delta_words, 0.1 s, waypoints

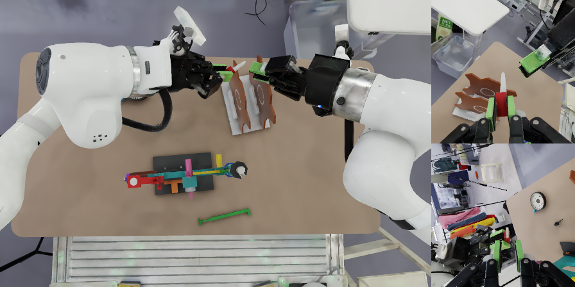R 127 616 201, -79 50 37, 43 87 -26, 18. L 55 640 205, 83 53 18, 46 -45 -77, 14. Camera 1020, 6 99 8, 100 -6 0

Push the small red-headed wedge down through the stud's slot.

R left 10 down 7 away 5 tipaway 0 open 1 L left 1 tipaway 0 close 14
